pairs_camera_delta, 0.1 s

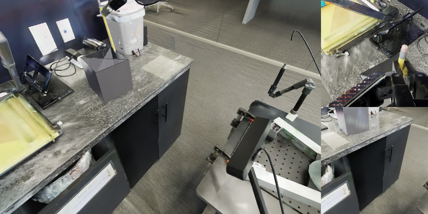R -185 -322 578, -78 55 31, -21 -69 69, 7. Camera 909, 0 -69 -72

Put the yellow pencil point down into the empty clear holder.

position x=-9 y=-1 z=-10 rotation rx=-2.1 ry=+0.6 rz=+3.4 grip=-7
